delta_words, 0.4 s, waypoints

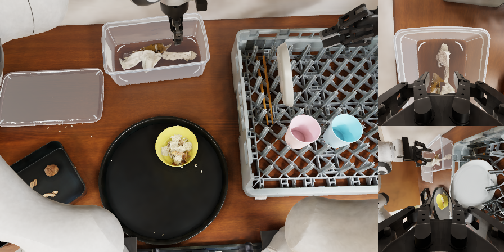R 336 617 468, -85 53 -3, 53 85 2, 31. L -37 761 595, 0 100 0, 14 0 -99, 46. Camera 889, 0 93 37, 100 0 0

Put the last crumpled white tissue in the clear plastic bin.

R right 0 open 1 L up 18 near 2 tipaway 0 close 1
